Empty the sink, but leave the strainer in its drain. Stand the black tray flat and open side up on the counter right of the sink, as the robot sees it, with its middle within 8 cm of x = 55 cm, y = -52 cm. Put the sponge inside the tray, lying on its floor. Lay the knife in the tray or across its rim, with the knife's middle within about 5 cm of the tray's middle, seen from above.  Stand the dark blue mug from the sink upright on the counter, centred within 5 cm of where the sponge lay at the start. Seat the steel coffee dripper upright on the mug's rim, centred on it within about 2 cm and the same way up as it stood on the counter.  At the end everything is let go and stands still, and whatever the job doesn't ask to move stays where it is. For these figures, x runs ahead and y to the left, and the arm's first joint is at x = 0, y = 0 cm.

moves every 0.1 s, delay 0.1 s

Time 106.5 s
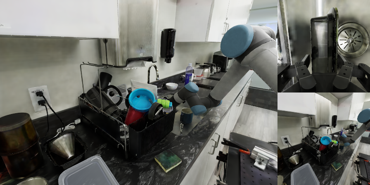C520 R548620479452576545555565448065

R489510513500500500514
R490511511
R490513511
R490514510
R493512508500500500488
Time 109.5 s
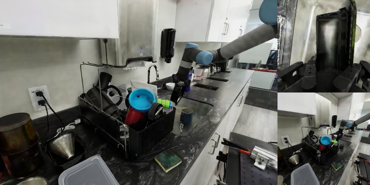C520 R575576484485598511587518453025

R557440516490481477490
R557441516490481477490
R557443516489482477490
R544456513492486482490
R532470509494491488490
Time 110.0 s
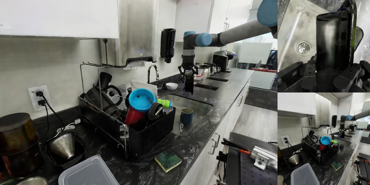C520 R591559488508600499595492471025

R519482505497495493490
R511490503498498497490
R507495502
R505497502
R504498501
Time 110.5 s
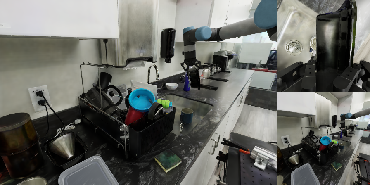C520 R596554490516599496596483477024

R502499501
hold
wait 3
R501504503501498499490
R508511511503495497490
R518523522505489493490
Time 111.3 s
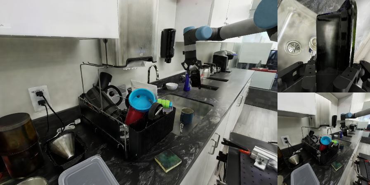C520 R598553491517598496596483477024

R530537535507483488490
R543549546509477483490
R554558554510473478490
R564563557510470473490
R571563555509469469490
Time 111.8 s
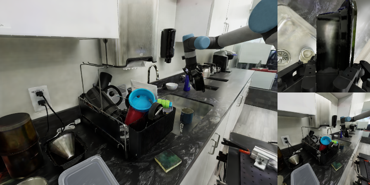C520 R607564502529595508596471493024

R576560548507470466490
R577555539505472464490
R575548528502475463490
R570540518500479464490
R562532508499484468490
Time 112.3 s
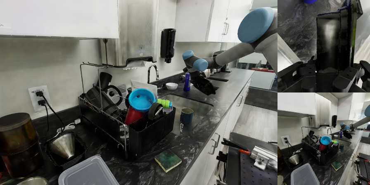C520 R629581516554579528578440517024

R551524501498488473490
R538517498498492480490
R525511497498495487490
R515507497499497492490
R508505498499499496490
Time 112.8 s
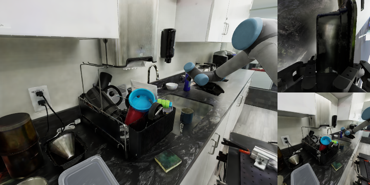C520 R643588518569563535558423527024

R504503498
R502503498
R501502498
R500502498
hold
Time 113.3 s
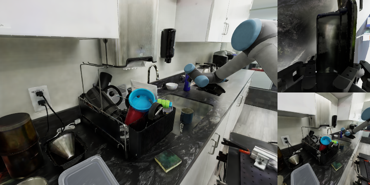C520 R645589518570562535555421527024

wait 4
R500503501
R500507501
R500509501
R499510501
R499510501
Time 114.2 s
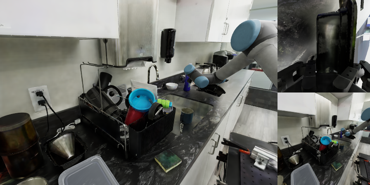C520 R645590517570562535555421528024

R499509501
R500509501
R500508501
R500507501
R499506501
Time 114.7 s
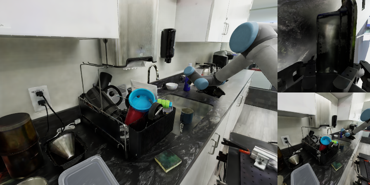C520 R645593517570562535555421528024

R500505501
R500505501
R500505501
R499504501
R499504501
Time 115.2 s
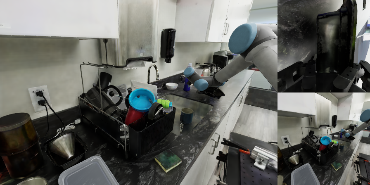C520 R645595517570562535555421528024

R500504501
R500503501
R500503501
R499503501
R499503501
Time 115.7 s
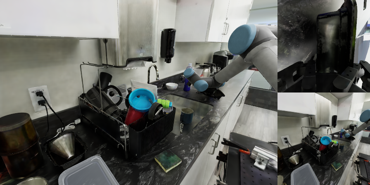C520 R645597517570562535555421528024

R500503501
R500503501
R500503501
R499502501
R499502501
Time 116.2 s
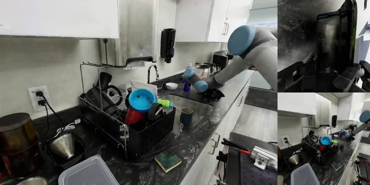C520 R645598517571562535555421528024

hold
hold
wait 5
R498503500500499500518
R498504500500499500518
R496505499500499500538
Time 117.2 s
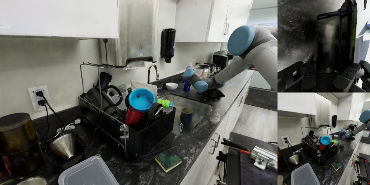C520 R645598517571562535555421527024

R495507498500500500538
R494509497500500500540
R493509497500500500540
R492507497500500500532
R490506496500500500524
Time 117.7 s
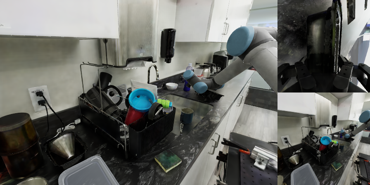C520 R644600517571562535555421527064

R486503494500500500519
R483501492500500500507
R483500492
R482498492
R480495491
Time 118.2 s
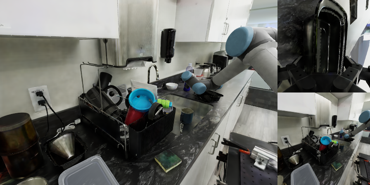C520 R640601515571562534555421528085

R479492491
R482492493
R480485492
R477480491
R475463489500499502500
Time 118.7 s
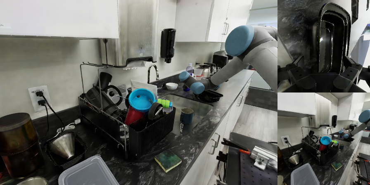C520 R635601512571562534555421528084

R473448488500499503500
R474440489497499509500
R476438489494500514500
R478440490492500519500
R479441491490500522500
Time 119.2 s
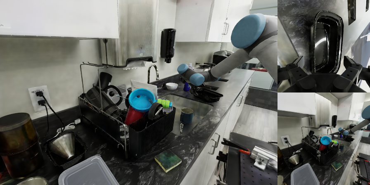C520 R628589509567567533559426531084

R480442492489500524500
R481442492488500526500
R486454494491500520500
R491466497495500514500
R495477499498500508500
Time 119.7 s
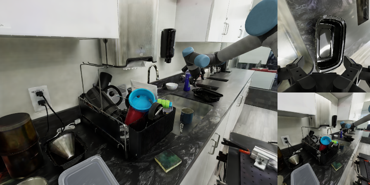C520 R622573506548585522575447539084

R498484501500500504500
R499488501
R500490502
R500492502
R500494502
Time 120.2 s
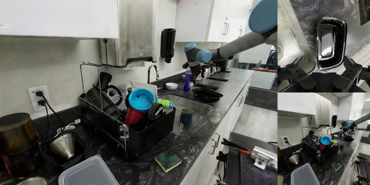C520 R621571505545587522577450539084

R500497501
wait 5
R500502500
R500502500
R500502499
R500502499
R500502499
R500502499
hold
hold
R498501498499499500500
R492500494498496500500
R484498486497491500500
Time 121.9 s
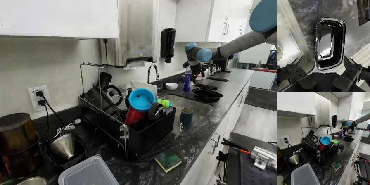C520 R621569506545587522577450539084

R473496476495485500500
R462492466493479499500
R453489454491473499500
R445487443489467498500
R439487432488461497500
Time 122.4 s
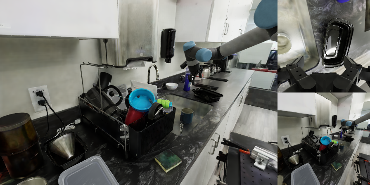C520 R613569498542588524569452554084

R435486421487456497500
R432487410486451496500
R433488400486447495500
R435490392486444495500
R439491384486441494500
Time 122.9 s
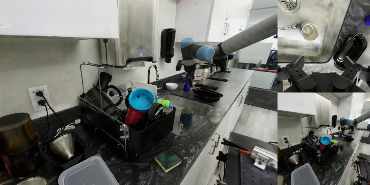C520 R594566474533590528534461585084

R455493410490455495500
R460495406490453495500
R464497401491452494500
R466500390490446494500
R470502380490442493500
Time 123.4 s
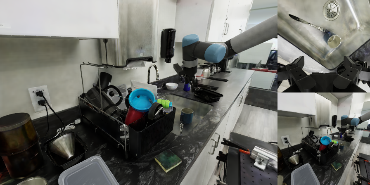C520 R579565443522592531483472594084

R476504377490440493500
R483506377491440493500
R490508380493441493500
R496510386494443493500
R501512393495446494500
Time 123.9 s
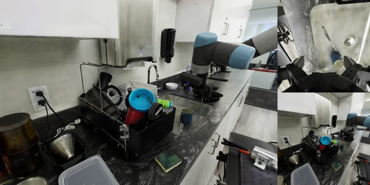C520 R573567407510594531429484569084

R505512403496450494500
R508512413496455495500
R510512424497461496500
R510510437498467497500
R509508450499474498500
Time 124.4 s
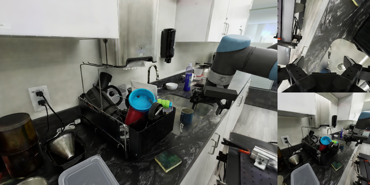C520 R574571379500596529404492526084

R507505464499481498500
R504503477500488499500
R502501487500493500500
R501500493500496500500
R500499497
